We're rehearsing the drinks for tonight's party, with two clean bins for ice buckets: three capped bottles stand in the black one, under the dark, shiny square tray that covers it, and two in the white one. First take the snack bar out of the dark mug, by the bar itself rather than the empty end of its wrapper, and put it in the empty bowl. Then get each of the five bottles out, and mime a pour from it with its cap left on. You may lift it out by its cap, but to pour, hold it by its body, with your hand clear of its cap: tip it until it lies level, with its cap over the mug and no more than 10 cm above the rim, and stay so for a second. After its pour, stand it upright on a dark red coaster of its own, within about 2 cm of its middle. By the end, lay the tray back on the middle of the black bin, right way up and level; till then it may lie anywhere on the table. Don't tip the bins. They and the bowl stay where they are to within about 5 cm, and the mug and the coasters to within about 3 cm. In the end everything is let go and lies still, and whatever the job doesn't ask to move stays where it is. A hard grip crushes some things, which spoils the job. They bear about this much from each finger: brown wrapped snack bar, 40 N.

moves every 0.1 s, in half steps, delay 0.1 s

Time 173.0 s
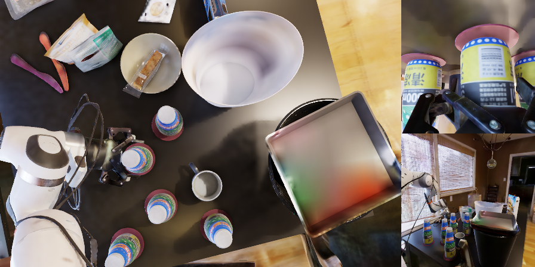C585 R473772255581557489515498599084e463653186

hold
hold
hold
hold
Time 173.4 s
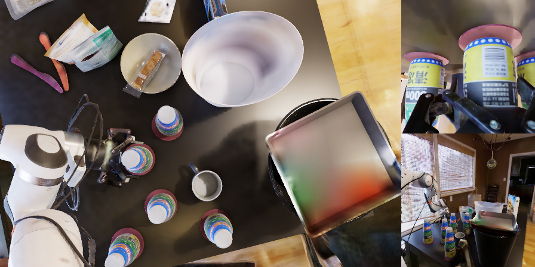C585 R473772255581557487515500599084e463653186

hold
hold
hold
R500498500502500501460
R500498500502500501460
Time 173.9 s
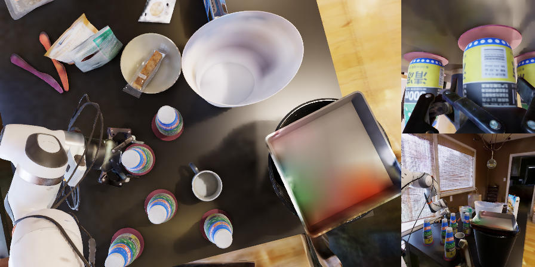C585 R473772255581557487515500599081e463654186

R500500500500500500460
R500500500500500500460
R501500498500500500460
R501500498500500500460
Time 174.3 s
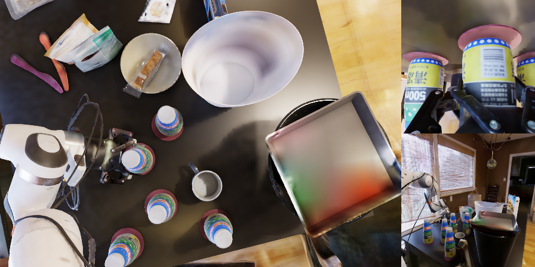C585 R473772255581557487515500599068e463654186

R501500498500500500460
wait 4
R501488498
R501478498
R501448498
R500420500
R498388499
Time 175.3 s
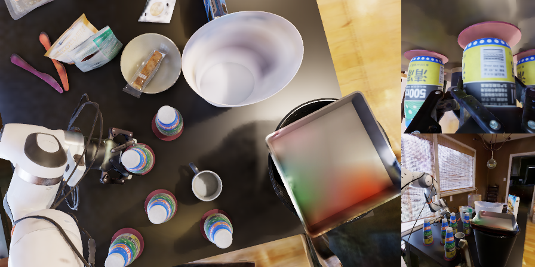C585 R473769255582556487516500599068e463651185

R498368496e511418447
R500366490503500512490e524402437
R504370485505500519490
R511386483511504534490
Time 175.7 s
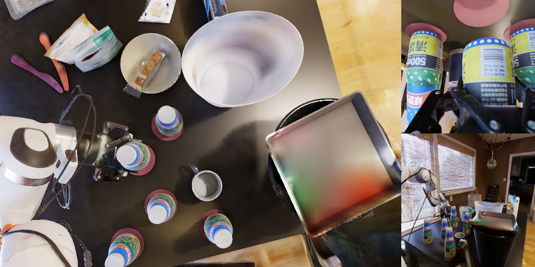C585 R472751257579559487517499599068e466642179

R518400484516506548490
R523418487522508563490
R528426487525510572490
R528432484527510577490
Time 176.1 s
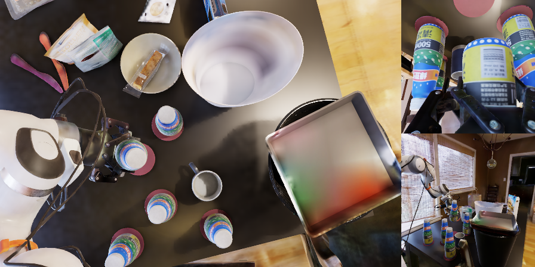C585 R473738258560579489523496597068e476628169

R525434481528510578490
R520454480529510576490
R519472479532512576490
R518506481531512575490
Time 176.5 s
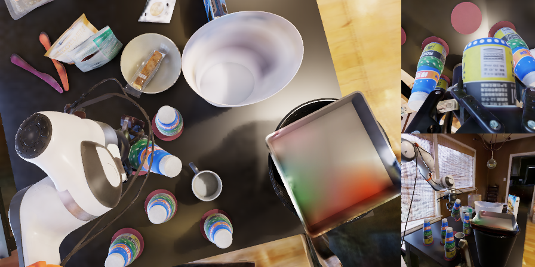C585 R476730259529596496531495595068e488617157

R518532481532512573490
R516542482528510562490
R517542485523510548490
R514536488520510539490
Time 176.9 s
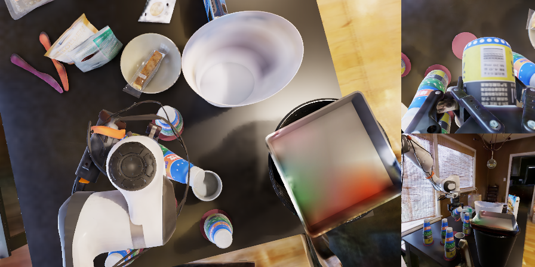C585 R478736258488599509539497592068e495613149

R509530492520508536490
R509528495519508535490
R515528497517508531490
R518530499515508529490
